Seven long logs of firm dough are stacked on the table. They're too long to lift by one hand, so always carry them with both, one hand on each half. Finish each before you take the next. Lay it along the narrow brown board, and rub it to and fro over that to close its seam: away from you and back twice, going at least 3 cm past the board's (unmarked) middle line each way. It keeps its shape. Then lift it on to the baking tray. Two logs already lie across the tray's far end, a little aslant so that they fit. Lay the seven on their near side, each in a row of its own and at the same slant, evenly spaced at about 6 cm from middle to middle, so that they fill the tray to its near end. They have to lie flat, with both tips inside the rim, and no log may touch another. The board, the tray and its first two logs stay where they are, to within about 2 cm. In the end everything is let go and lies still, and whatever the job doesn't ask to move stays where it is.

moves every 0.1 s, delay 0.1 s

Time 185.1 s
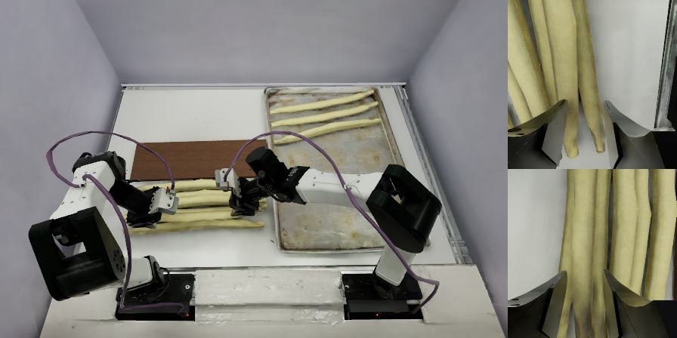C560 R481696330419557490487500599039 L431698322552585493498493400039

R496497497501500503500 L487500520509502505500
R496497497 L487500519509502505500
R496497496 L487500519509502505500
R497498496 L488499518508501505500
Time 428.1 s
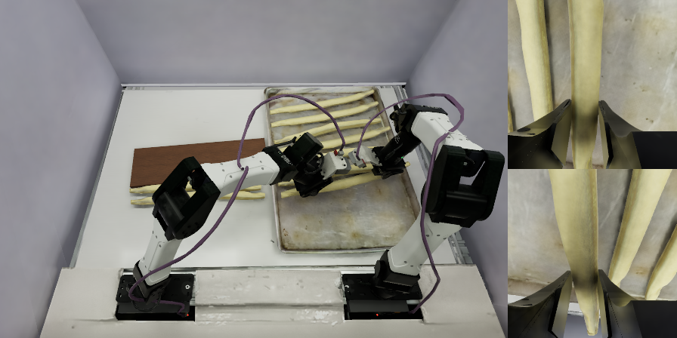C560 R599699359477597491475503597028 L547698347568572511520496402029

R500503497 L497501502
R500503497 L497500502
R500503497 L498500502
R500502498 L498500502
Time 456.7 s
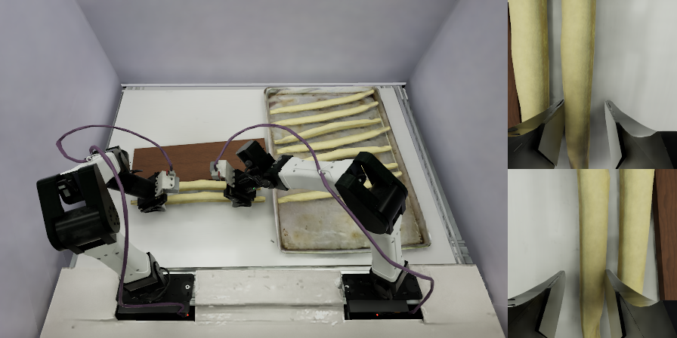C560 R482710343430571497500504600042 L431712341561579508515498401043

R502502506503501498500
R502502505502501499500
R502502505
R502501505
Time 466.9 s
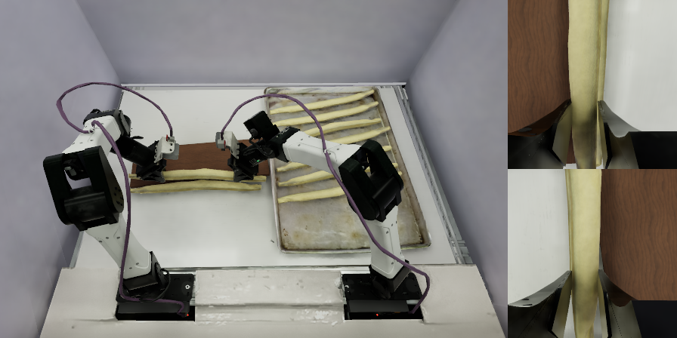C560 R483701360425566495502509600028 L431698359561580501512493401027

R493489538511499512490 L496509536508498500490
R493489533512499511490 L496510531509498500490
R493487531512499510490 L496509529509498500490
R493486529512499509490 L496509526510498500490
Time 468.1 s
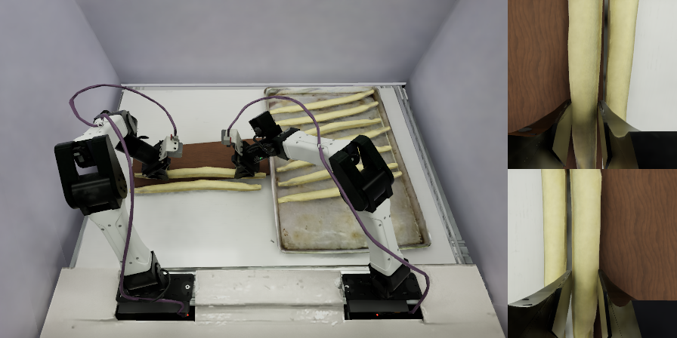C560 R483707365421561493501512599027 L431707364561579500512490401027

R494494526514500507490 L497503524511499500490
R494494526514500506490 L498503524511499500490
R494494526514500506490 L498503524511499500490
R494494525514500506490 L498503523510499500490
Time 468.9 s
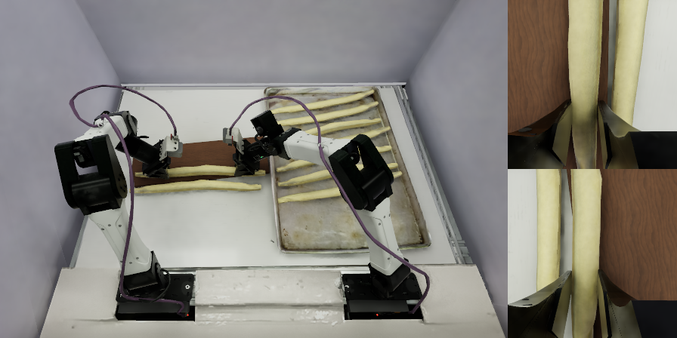C560 R483707367419558494500510600027 L431708366561579502513493401027

R494494517511501503490 L499501515507500500490
R494494516510501503490 L499501515507500500490
R494494515510501503490 L499501513506500500490
R494494513509501503490 L499501511505500500490
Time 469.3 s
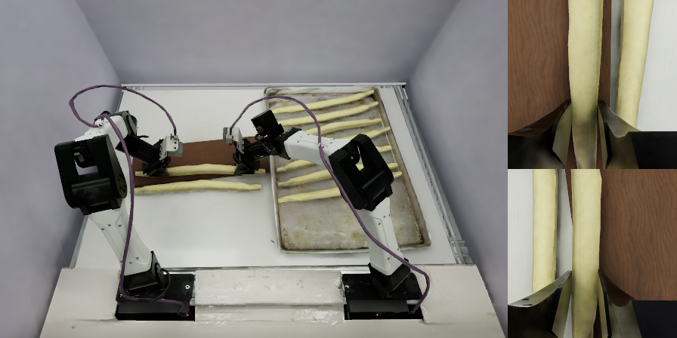C560 R483707368418558495500508600027 L431708367561579504513495401027

R495494512508501502490 L499501511505500500490
R495494512508501502490 L499501511505500500490
R495494512508501502490 L499501510504500500490
R495494512508501502490 L499501510504500500490
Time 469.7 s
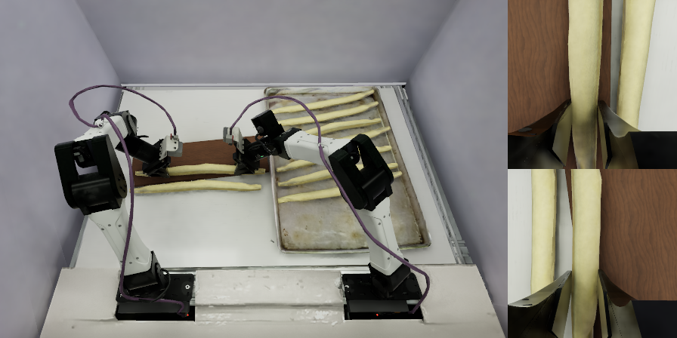C560 R483707369418557496500507600027 L431708367561579504513495401027

R495494511508501502490 L499501510504500500490
R495494511507501502490 L499501509504500500490
R495494510507501502490 L499501509504500500490
R495495510506501502490 L499501509504500500490
R496495509506500502490 L500501508503500501490
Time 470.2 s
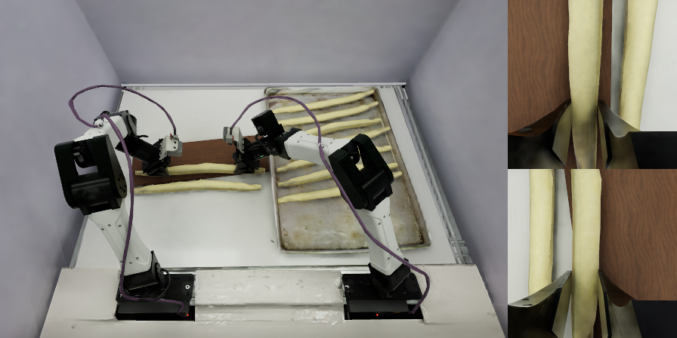C560 R483707369418557497500506600027 L431708368561579505513496401027

R496495508506500501490 L500501507
R496495508505500501490 L500501507
R496495507505500501490 L499501506
R496495506505500501490 L499501506
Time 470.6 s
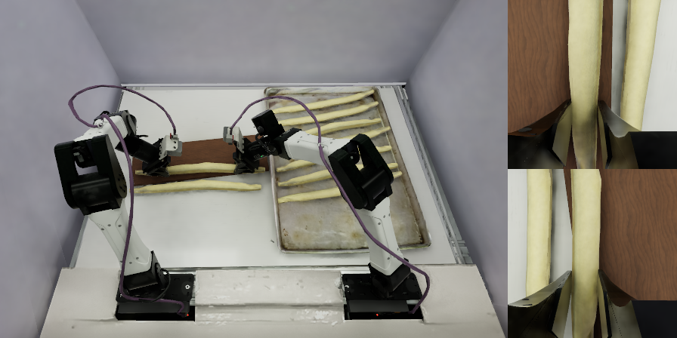C560 R483707370418557497500505600027 L430708368561579506514497401027

R496495506504500501490 L499501505
R496495506504500501490 L499501505
R496495506504500501490 L499501505
R496495505504500501490 L499501505
R496495505504500501490 L499501505
R496495505504500501490 L499501504
R496495505503500501490 L499501504
R496495504503500501490 L499501504
R496495504503500501490 L499501504
R496495504503500501490 L499501504
R497495504503500501490 L499501504
R497495504 L499501503
R497495504 L499501503
R497495503 L500501503
R497495503 L500501503
R497488503 L499502503
R497481503 L499504504
R496481505 L499504507
R496481506 L499505509
R496483510 L498504513
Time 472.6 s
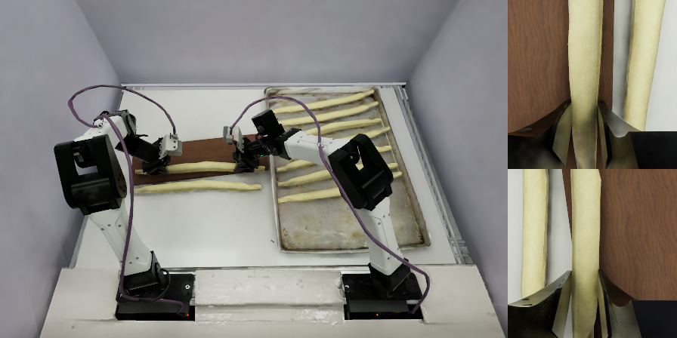C560 R482707371418557499500502600027 L430708369561579507514498401027

R496485514 L498505515
R496486514 L498505515
R496487512 L499505513
R496487510 L499505510
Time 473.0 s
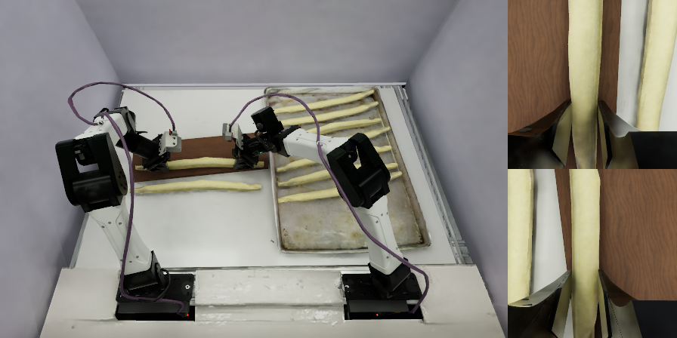C560 R482707376418557502501498600028 L430708374561578510515501401028

R497488508496500501490 L499506508497501501490
R497489505495500501490 L500506506497501501490
R498489503494500501490 L501506503496501502490
R498490500494500501490 L501504500496501502490
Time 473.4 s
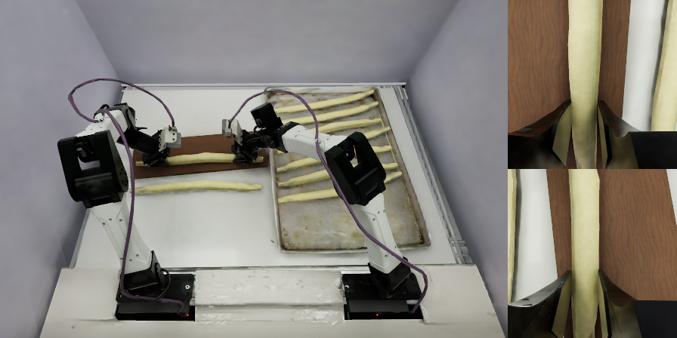C560 R481707380418557503501495600028 L429708378562578511515502401027

R499490498494500501490 L501503499496501502490
R499491495493500501490 L502500497496502502490
R499492495493500501490 L502497496496502502490
R499492494493500501490 L502497496496502502490
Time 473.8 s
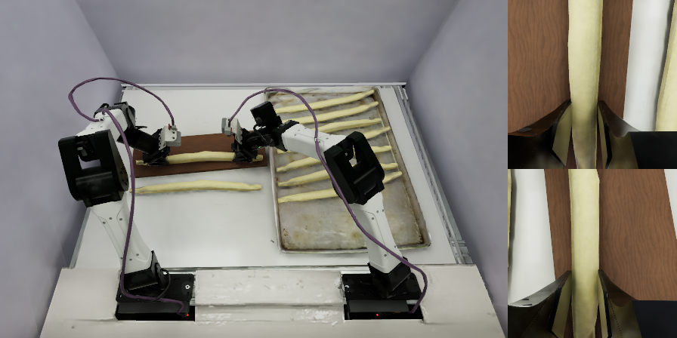C560 R481707381418557503500495600028 L429708379562578512516503401027

R499492493493500501490 L502497495496502502490
R499492493493500501490 L502497494496502502490
R499492493493500501490 L502497494496502502490
R499492493493500501490 L502497494495502502490
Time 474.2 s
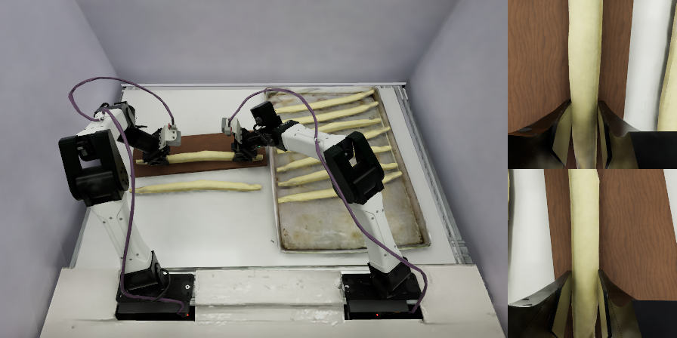C560 R481707382418557504501494600028 L429708379562578512516503401027

R499493492493500501490 L502497493496501502490
R500493491493499501490 L502498491495501502490
R500493489493499501490 L501498488495501501490
R499494489493499501490 L501498489496501501490
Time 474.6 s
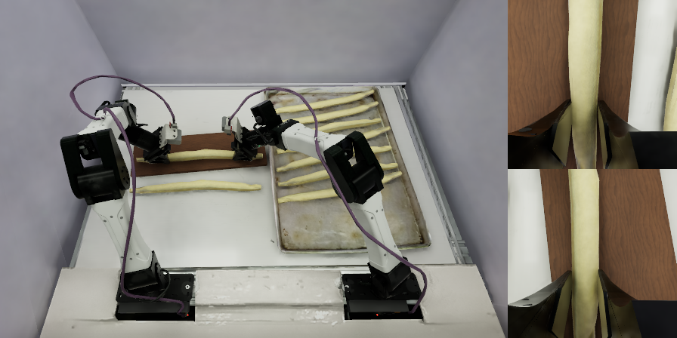C560 R481707383418557505501493600028 L429708381561578512515503401027

R499494489493499501490 L501498490496501501490
R499494490494499501490 L500498491497501501490
R499494492495499501490 L500498492
R498494494496499501490 L500498495
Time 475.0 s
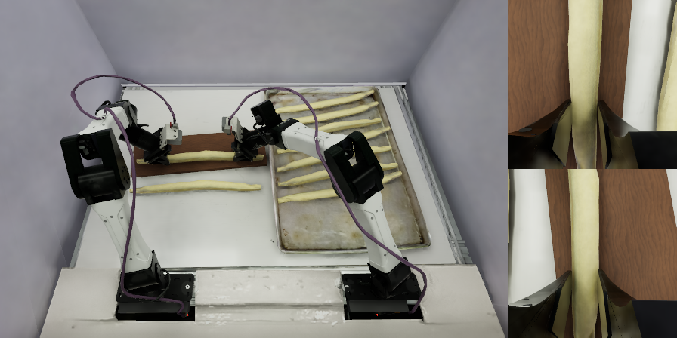C560 R481707381418558502501497600028 L429708379561579509515500401027

R498494496 L500498497
R498494498 L499498500
R497494500 L499498502503501501490
R497494501 L498498503503501501490
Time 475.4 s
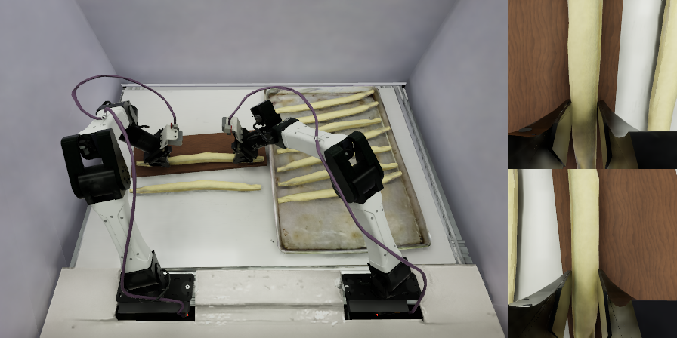C560 R482707380419558500500501600028 L430708377561579507516496401027

R497494501 L498498504504501501490
R497495501 L499498504503501501490
R498495502 L499498503503501501490
R498495502 L499498504503501500490
R498496501 L500499503503501500490
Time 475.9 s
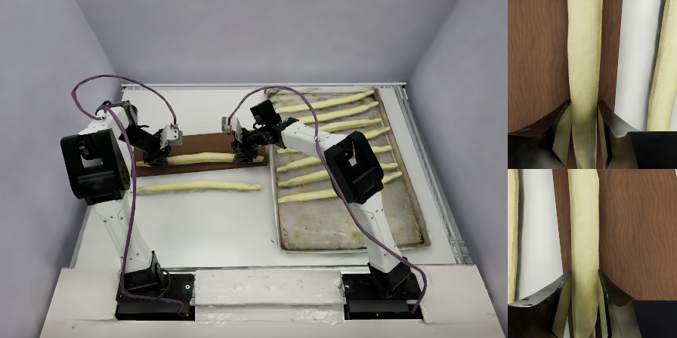C560 R481706380418558500500501600028 L429707377560579507516497401027

R499497501 L500500503
R499497501
R499497501 L500499502
R499497501 L500499502
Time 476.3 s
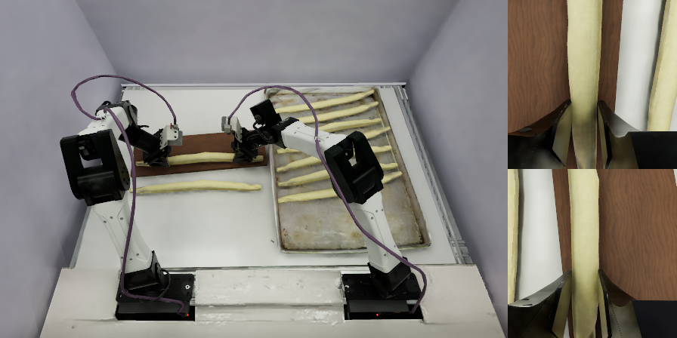C560 R481706380418558500500501600028 L429707377560580508516498401027

R499497501 L501499502
R499498501 L501499502
R499498500
R499498500
R499498500
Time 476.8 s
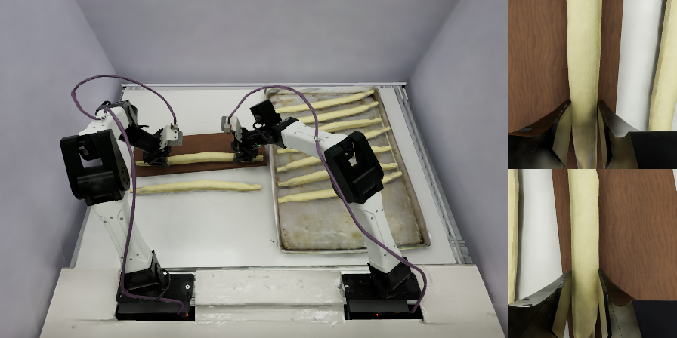C560 R481706380418558500501501600028 L429707377560580508515498401027

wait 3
R501500506501500504490 L502500507
R502502511502500506490 L503500513
R501502525502499506490 L502499527501500499490
R500504536502499504490 L501502537500499499490
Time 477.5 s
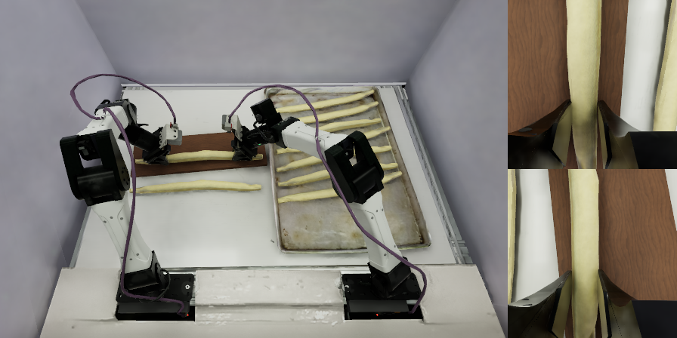C560 R481704382417555502501498600027 L429706380559580510514502401027

R500510536 L501508536
R500517531 L502515530495498498490
R503522520496498497490 L504518519492498498490
R503523515495498497490 L505517514492498498490
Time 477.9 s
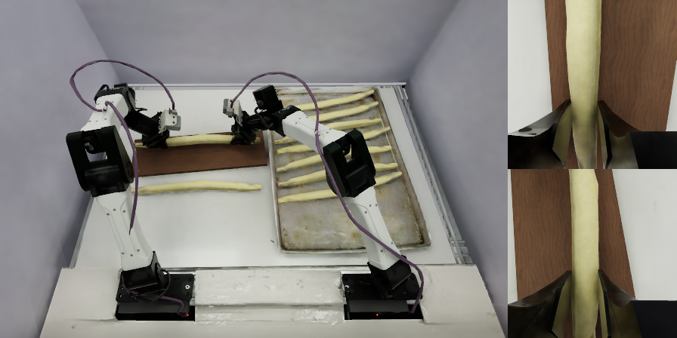C560 R479700396414550506502492600028 L427703394559579516513511401027

R505524509495498496490 L506515508491498498490
R505524505496498496490 L507515504491498498490
R506526503496498496490 L507516501491498497490
R506530500496498496490 L508519498491498497490
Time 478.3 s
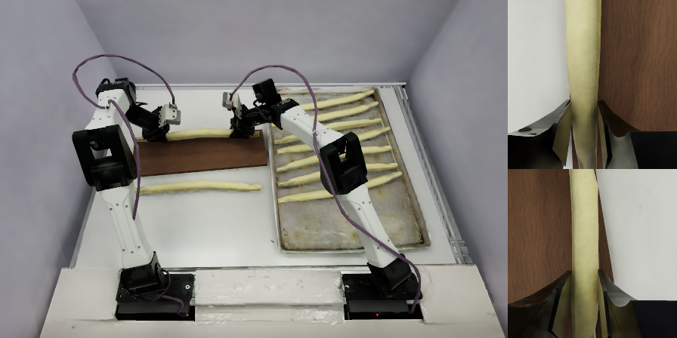C560 R478700401413550506502492600027 L426703400559579517513511401027

R506534498496498496490 L507521496491497497490
R506536496496498496490 L507522494491497497490
R506530496496498496490 L507517494492497498490
R506526496497498496490 L508512493491497498490
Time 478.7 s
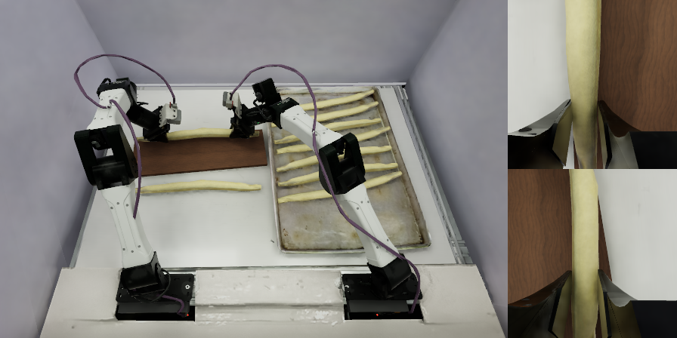C560 R478700402413550505502493600027 L426704400559579516513511401027

R506526496497498496490 L508512493491497497490
R506527496497498496490 L507513493491497497490
R506527496497498496490 L507513494492497498490
R506526496497498496490 L507512494492497498490
R506527496497498496490 L507513494492497498490
R506527496497498496490 L507513494492497498490
R505526496497498496490 L506512494492497498490
R504523496498498496490 L505509495493498498490
R502517496500498497490 L503502495495498498490
R501511498501499497490 L501497496497498499490
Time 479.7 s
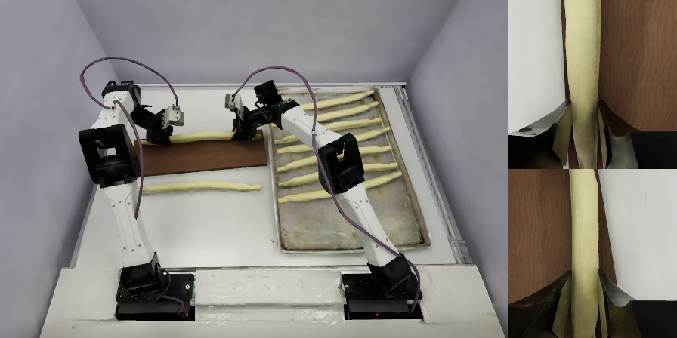C560 R480704402414550503502498600027 L428708400559580513513506401027

R502510499502499497490 L501497495497498499490
R502510499502499497490 L500497495497498499490
R502509499502499497490 L500497496498498499490
R502509499502499497490 L500497496498498499490
R502509499502500497490 L500497496498498499490
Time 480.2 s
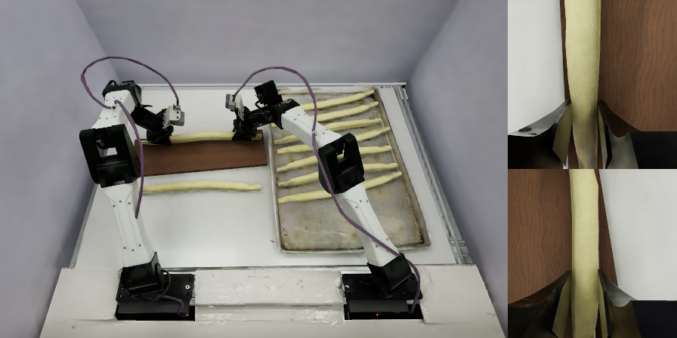C560 R480704402414550503502498600027 L428708400559580512513506401027

R501508499501500497490 L500497496498498499490
R501508499 L500497497498498499490
R502507499 L500498497
R501506499 L500498497
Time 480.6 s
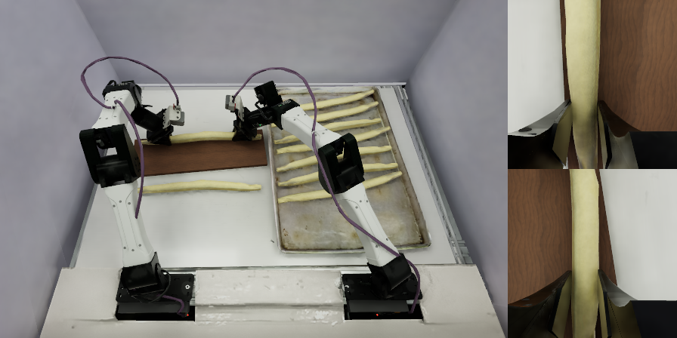C560 R480705402414551503501496600027 L428708400559580512513505401027

R501505499 L500498497
R501504499 L500498497
R501504499 L500498497
R501503498 L500498497
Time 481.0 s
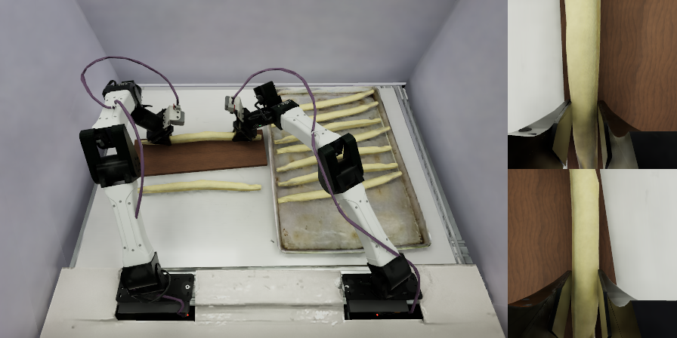C560 R480706402415552503500494600027 L428708400559580512513505401027

R501502498 L500498497
R501501498 L500498497
R501501498 L500498497
R501501498 L499499498
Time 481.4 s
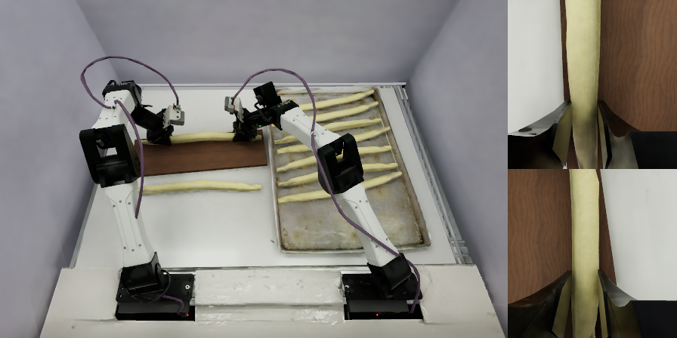C560 R480706402415552503500494600027 L428708399560579512514505401027

L499499499
R500499502 L499499502
R500499502 L499499503
R500499502 L499499503
R500499502 L499499503
R500499502 L500499503
R500494501 L500492502
R500490501 L500486501
R501490492 L500486492
R501491483 L501487483501500500490
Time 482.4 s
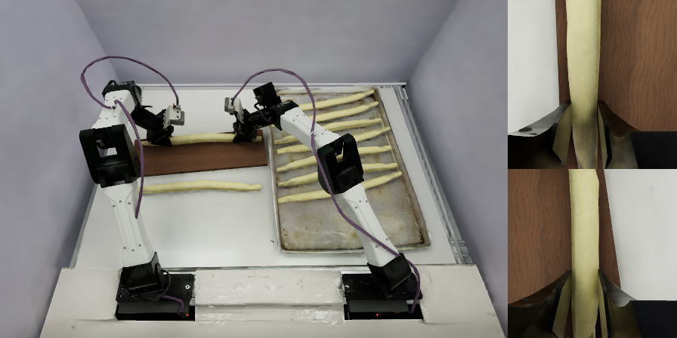C560 R480707401415553502500496600027 L428708398560579510515502401027

R503491468498501501490 L503489469
R504491458497501500490 L504492460500501500490
R503492457 L503495462501502500490
R502492459498502500490 L503496467503503500490
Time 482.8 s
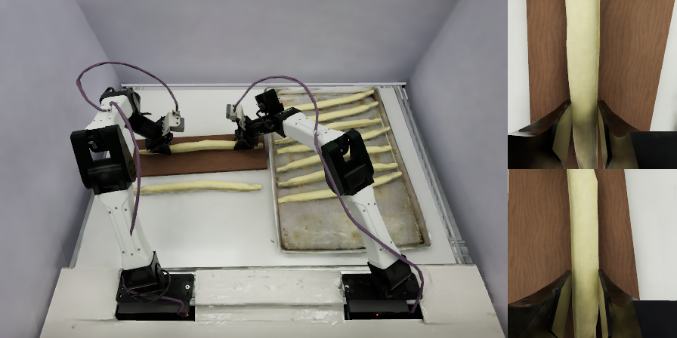C560 R482706391414552499498498600028 L430706386560579508517497402027

R502492465 L502498474505504501490
R501492469499503499490 L501499479506504501490
R501493475499503499490 L500501486506505501490
R500493481499503499490 L500503493507505501490
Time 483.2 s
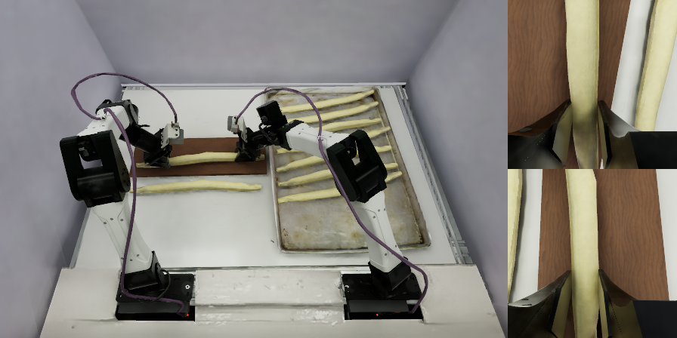C560 R483706380414551498498500600028 L431705374561579506519493402027

R500495487499503499490 L499505500507505501490
R500496490499503499490 L500506503507505501490
R500500493498503498490 L499510506506505501490
R500504493498503498490 L499512507506506501490
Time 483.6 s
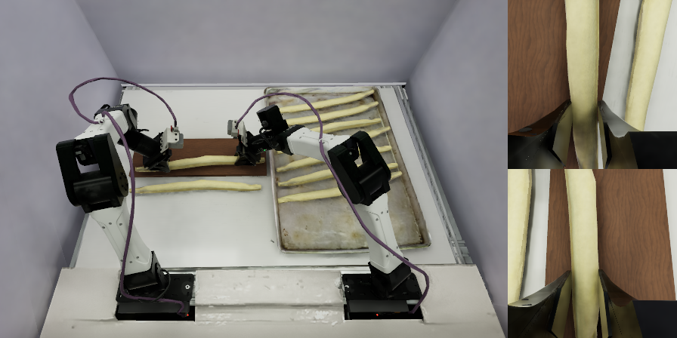C560 R483706377414551499498498600028 L431705371560579507519494402027

R500506493497503498490 L499514507506505501490
R500507493497503498490 L498514507506505501490
R500501494497503498490 L498509508506505501490
R500496495496503498490 L498502509506506501490
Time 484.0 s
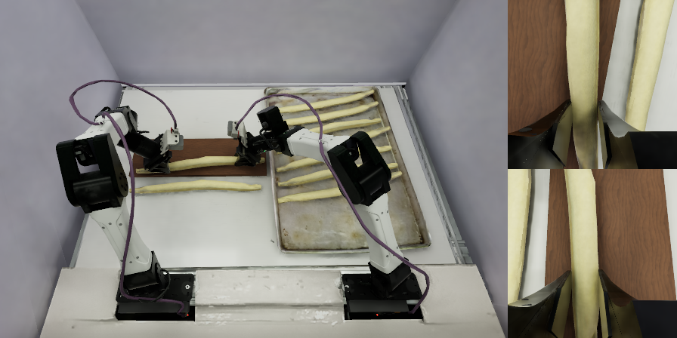C560 R483707377414550500498497600028 L431707371561579508520494402027

R500496495496503498490 L498502509506506501490
R500496495496503498490 L498502509506506501490
R500496494496503498490 L498502509506506501490
R500496494496503498490 L499502509505506501490
R500496495496503498490 L499502509506506501490
R500496495496503498490 L498502509505506501490
R500496495496503498490 L498502508505505501490
